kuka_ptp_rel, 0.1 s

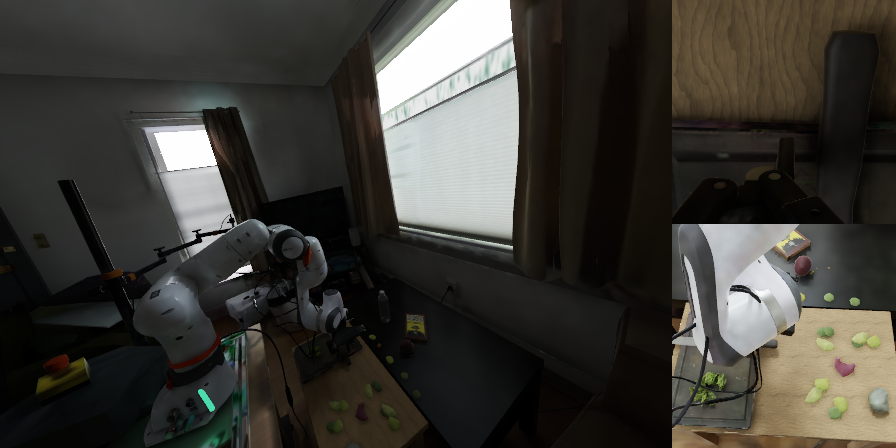R joints 6 66 3 -113 -32 179 -52, 470 116 61, -1 0 -100, -100 -2 1, 55. Camera 255 -620 885, 37 90 -22, 89 -41 -18

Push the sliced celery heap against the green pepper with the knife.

PTP_REL {A1 0.00, A2 -0.07, A3 -0.02, A4 -0.09, A5 -0.03, A6 0.02, A7 0.03}
GRIP(54.9)
